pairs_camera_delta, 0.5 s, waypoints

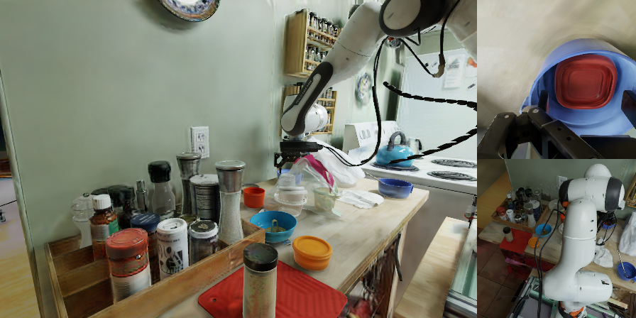R 225 69 1021, 1 92 39, -100 -2 6, 76. Camera 303, 1 -98 -19

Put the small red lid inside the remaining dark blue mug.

position x=+1 y=-4 z=-3 rotation rx=-0.1 ry=+0.0 rz=+0.0 grip=-20
